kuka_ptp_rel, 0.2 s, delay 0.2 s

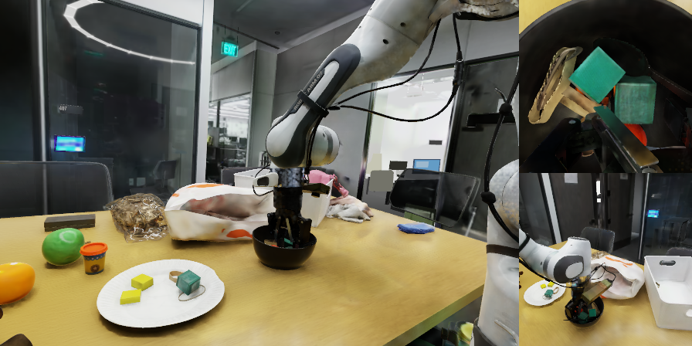R joints 10 2 -20 -143 0 138 -87, 425 -77 33, -14 4 -99, -96 22 14, 55. Camera 91 481 320, 62 -77 -13, -77 -63 7

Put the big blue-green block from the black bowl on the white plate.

PTP_REL {A1 -0.02, A2 -0.22, A3 0.02, A4 -0.18, A5 0.01, A6 0.17, A7 -0.03}
GRIP(0.0)
